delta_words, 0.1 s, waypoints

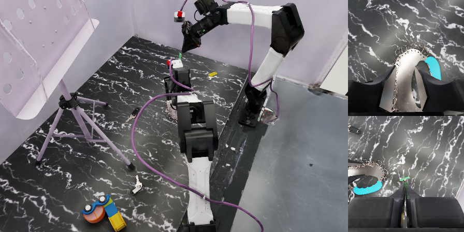R 38 662 891, -78 63 1, 1 1 100, 2. L -4 773 742, -23 50 83, 97 0 26, 39. Camera 844, 0 79 62, 100 0 0

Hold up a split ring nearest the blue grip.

R right 0 tipaway 0 close 2 L left 5 down 18 away 33 tipaway 4 ccw 1 tipleft 1 close 19
